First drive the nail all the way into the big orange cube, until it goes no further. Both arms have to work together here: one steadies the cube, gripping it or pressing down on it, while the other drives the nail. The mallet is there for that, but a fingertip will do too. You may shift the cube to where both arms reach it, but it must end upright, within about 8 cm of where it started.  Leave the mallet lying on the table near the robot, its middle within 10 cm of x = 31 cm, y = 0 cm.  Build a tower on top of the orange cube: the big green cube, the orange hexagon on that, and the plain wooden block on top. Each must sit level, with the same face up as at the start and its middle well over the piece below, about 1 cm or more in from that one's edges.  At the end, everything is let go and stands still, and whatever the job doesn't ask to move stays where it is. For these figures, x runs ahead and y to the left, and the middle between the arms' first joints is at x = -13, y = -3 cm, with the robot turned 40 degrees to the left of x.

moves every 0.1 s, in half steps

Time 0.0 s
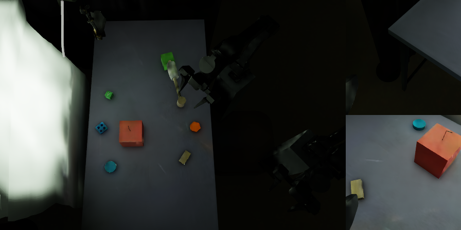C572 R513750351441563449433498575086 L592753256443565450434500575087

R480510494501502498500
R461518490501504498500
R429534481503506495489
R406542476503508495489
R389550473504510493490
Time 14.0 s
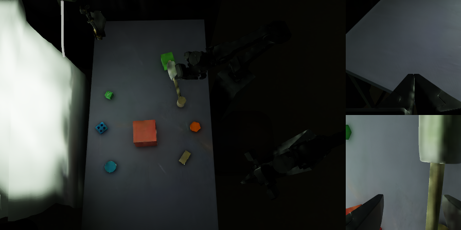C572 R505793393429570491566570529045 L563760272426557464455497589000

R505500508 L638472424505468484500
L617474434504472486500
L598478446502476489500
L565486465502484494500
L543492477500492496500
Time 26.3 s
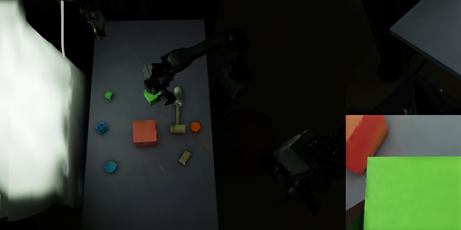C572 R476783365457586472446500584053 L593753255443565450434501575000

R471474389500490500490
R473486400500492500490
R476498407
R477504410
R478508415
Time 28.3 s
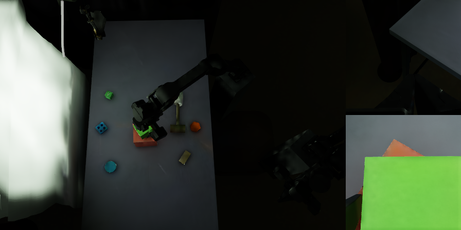C572 R467787330458586471443500582078 L593753255443565450434501575000

R507480504
R515460510
R530436516
R538422522
R571426523499496502495
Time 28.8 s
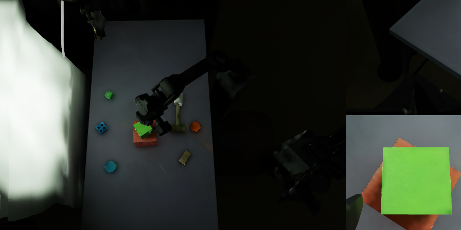C572 R473774333458586470442500582077 L593753255443565450434501575000

R597434526499494502495
R618454527497494501495
R622466527496494502500
R619516525498492503500
R610556524499492502500
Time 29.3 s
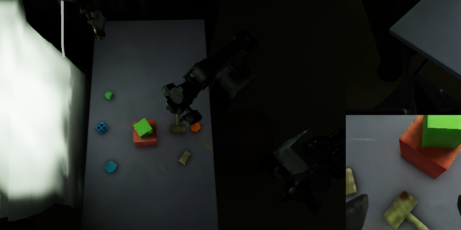C572 R502767340458584466437501578070 L593753255443565450434501575000

R592594520499494502500
R576606517499496502500
R570614516499494502500
R570612516499494502500
R562602513498494503500
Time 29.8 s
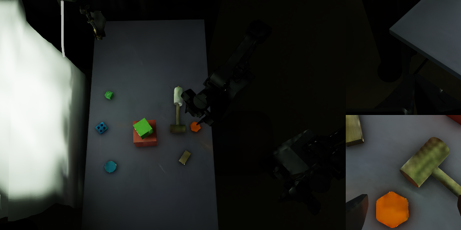C572 R522793344459583463433501574070 L593753255443565450434501575000

R554590512
R537562509497498501500
R525540506
R511516502
R504504500
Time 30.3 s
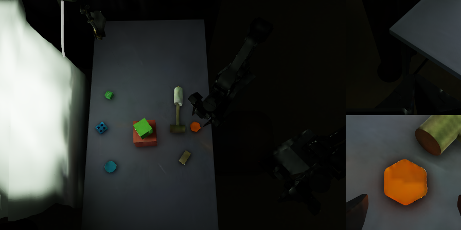C572 R529805346459582461432501573070 L593753255443565450434501575000

hold
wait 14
R495518490500498500500
R489534479500496500500
R487542475
R488544478
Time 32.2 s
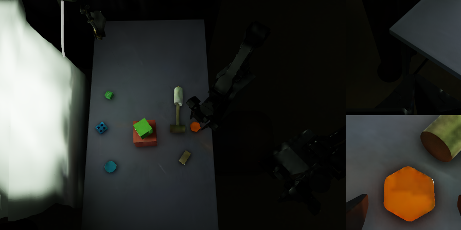C572 R527811342459582460431501573070 L593753255443565450434501575000

R488538485
R490532489
R494518494
R499508497
hold
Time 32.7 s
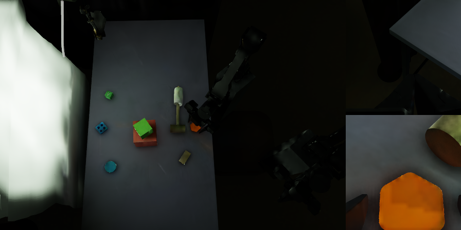C572 R525816341459582460431501573070 L593753255443565450434501575000

hold
hold
R502500501500498500460
R502500501500498500460
R502500501500500500474
R500500500500500500488
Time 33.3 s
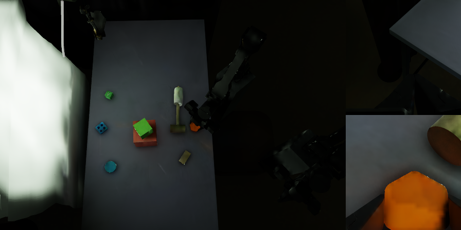C572 R525816341460582460431501572042 L593753255443565450434501575000

R500500500500500500488
R500500500500500500488
R500478500
R498456499
R485424498499502502490
R473406495500504500490
R457390494500506500490
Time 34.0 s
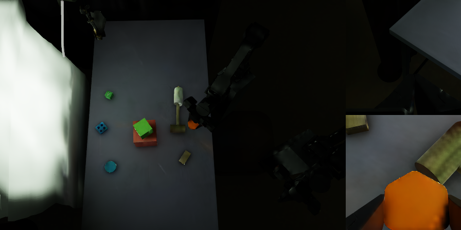C572 R521801340459582461432501574042 L593753255443565450434501575000

R446384492500508500490
R442380492500510500490
R442382492502510501490
R426396489502508501490
R411410487500508500490
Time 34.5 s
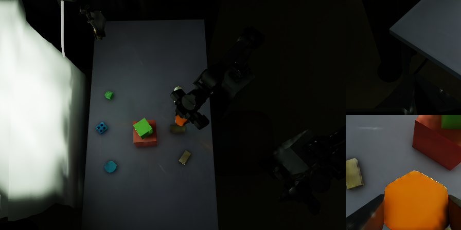C572 R504773337455582464438500579042 L593753255443565450434501575000

R391450486500510500490
R382482480500510500490
R387504481500506500490
R399510484
R410510486
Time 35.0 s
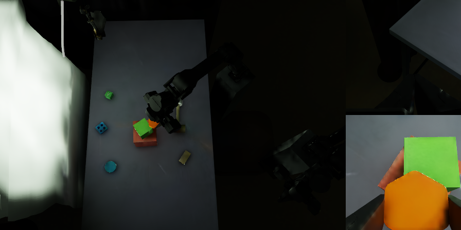C572 R477770332454582467443501582042 L593753255443565450434501575000

R415512484
R442516487
R464522494
R486526496
R496524500
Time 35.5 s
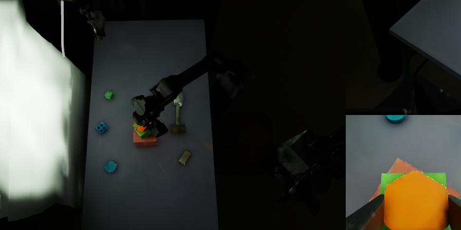C572 R467775330454582467443501582042 L593753255443565450434501575000

R500514500
R500506500
hold
hold
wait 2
R500500500502500501522
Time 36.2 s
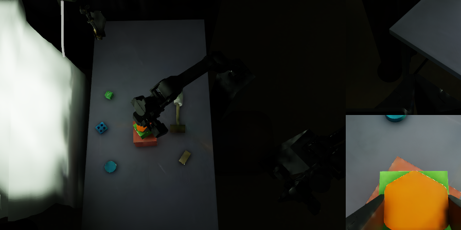C572 R467776330454582467443501582044 L593753255443565450434501575000

R500498500502500501522
R500500500500500500517
hold
hold
hold
R507482504498500503500
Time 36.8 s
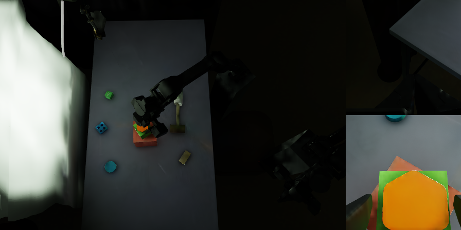C572 R467776330454582467443501582063 L593753255443565450434501575000

R514466509497500505500
R540458497496496507500
R562460485496492507500
R589480464498486503492
R602498451500482500492
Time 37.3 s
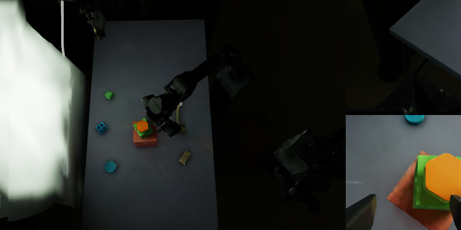C572 R481768326453579461437500577055 L593753255443565450434501575000

R602532446501480498500
R596554452501480498500
R579580460500480500500
R569592465500480500500
R562600468500480500500
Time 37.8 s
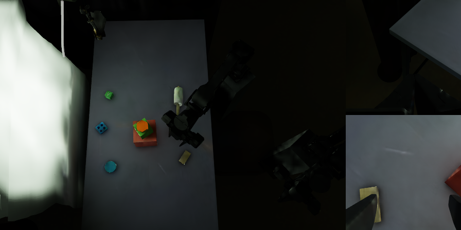C572 R503785316461580454424501565056 L593753255443565450434501575000

R562600468501480498500
R556588471501484498500
R548578476500486500500
R531554484500490500500
R521536489500494500500
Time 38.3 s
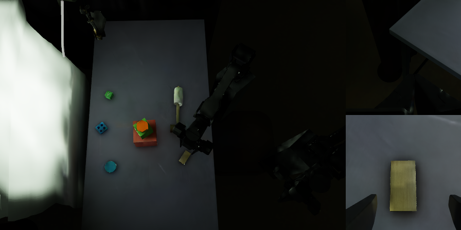C572 R514803310467580450417501556056 L593753255443565450434501575000

R508514495
R503506499
hold
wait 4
R496516488
R491536480
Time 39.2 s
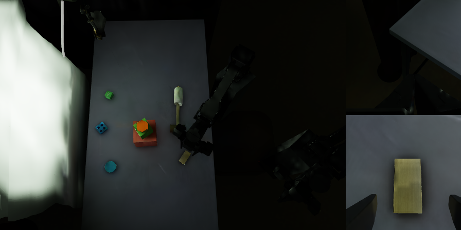C572 R515807309468580449416501555056 L593753255443565450434501575000

R486546477
R486546477
R488538481
R491532485
R494516491
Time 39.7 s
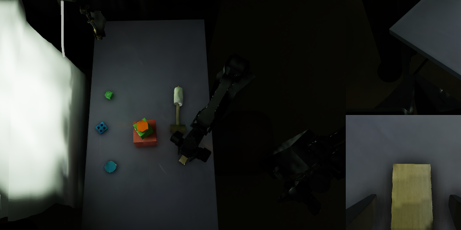C572 R512816304468580450416501554056 L593753255443565450434501575000

R498506496
hold
hold
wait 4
R499500502500498500460
R498498499500498500460
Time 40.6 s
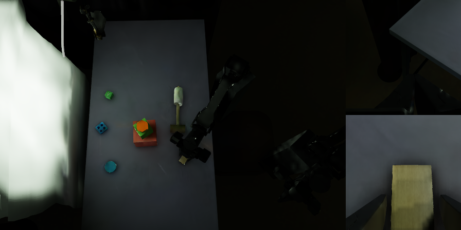C572 R512817304468580449416501555033 L593753255443565450434501575000

R500498500500498500473
R503500499500500500488
R502500501500500500489
R499500502500500500489
R499478502
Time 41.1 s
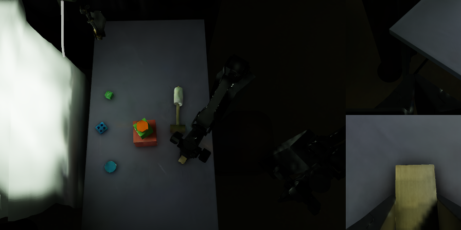C572 R512816304468580450416501554025 L593753255443565450434501575000

R500454500
R482424510500506500490
R463406521500514500490
R443394535500522500490
R436392542500526500490
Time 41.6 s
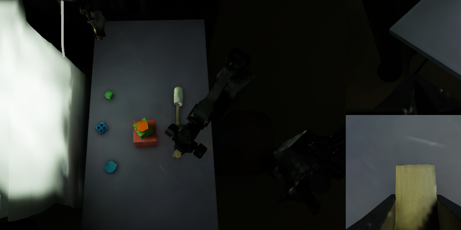C572 R506799307464580452420501561025 L593753255443565450434501575000

R432390544500528500490
R430390548500528500490
R428392547497528501490
R428394547498528499490
R422426548500522500490
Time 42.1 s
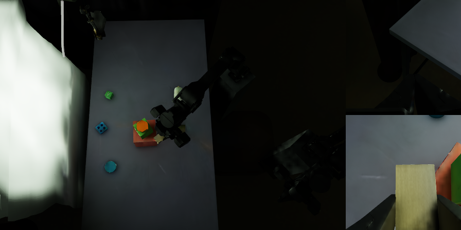C572 R487772318454580462437501578025 L593753255443565450434501575000

R421456550502514501490
R420492549502506501490
R424508546
R445518531
R467520519
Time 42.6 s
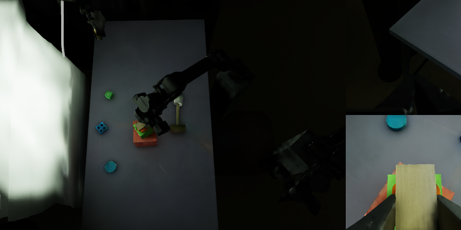C572 R468769331451580466443500582025 L593753255443565450434501575000

R488522504
R496526500
R501518498
R500504500
hold
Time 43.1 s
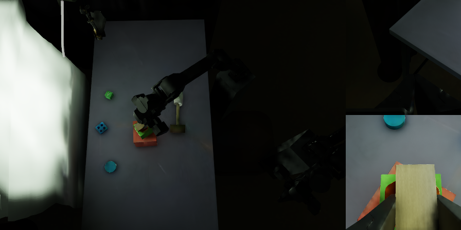C572 R467772331451580465443501582025 L593753255443565450434501575000

hold
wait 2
R500502500500500500523
R500500500500500500523
R500500500500500500517
hold
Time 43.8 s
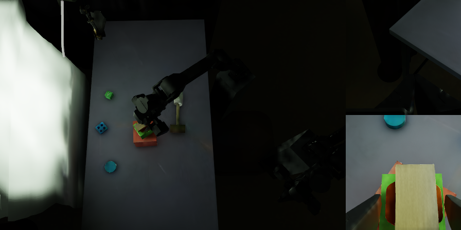C572 R467772331451580465443501582049 L593753255443565450434501575000

hold
hold
R507486504
R512472507
R524452518
R536442525
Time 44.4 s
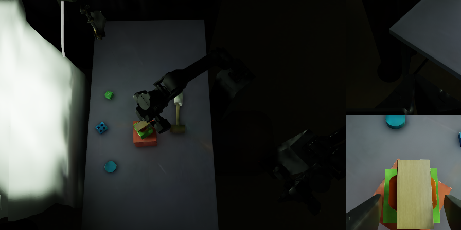C572 R470766333451580465443501582048 L593753255443565450434501575000

R545446530
R548454533
R537470528
R524480518
R512492507
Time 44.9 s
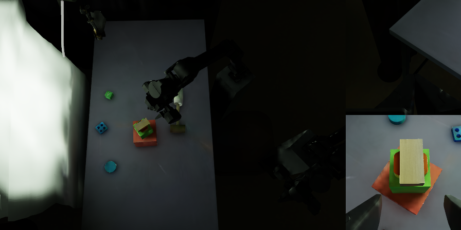C572 R479757339451580465443501582048 L593753255443565450434501575000

R504496505
hold
hold
hold
hold
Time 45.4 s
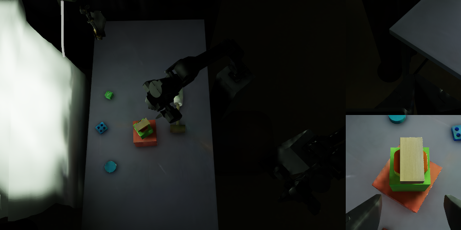C572 R479757339451580465443501582048 L593753255443565450434501575000

hold
hold
hold
hold
hold
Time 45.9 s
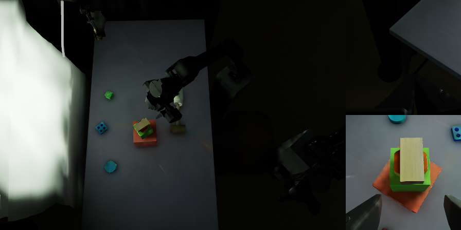C572 R479757339451580465443501582048 L593753255443565450434501575000

hold
hold
hold
hold
hold
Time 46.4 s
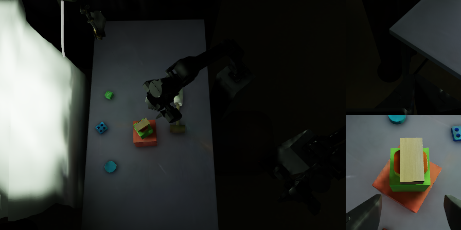C572 R479757339451580465443501582048 L593753255443565450434501575000

done
